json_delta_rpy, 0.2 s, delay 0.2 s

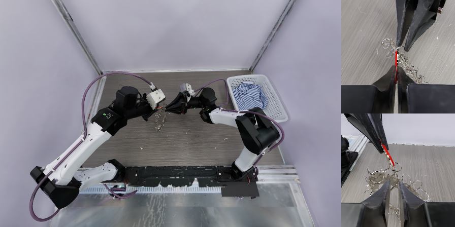R 278 46 222, -11 99 9, 99 11 -2, 13. L 254 93 262, 53 -67 -52, -84 -50 -21, 3. Camera -112 15 856, 49 2 -87, 0 -100 -3

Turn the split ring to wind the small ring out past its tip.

{"right": {"position": {"x": 0.6, "y": 0.4, "z": -0.3}}, "left": {"position": {"x": -0.8, "y": -0.9, "z": -0.1}, "rotation": {"roll": 0.1, "pitch": 0.0, "yaw": -0.3}, "grip": 0.00}}
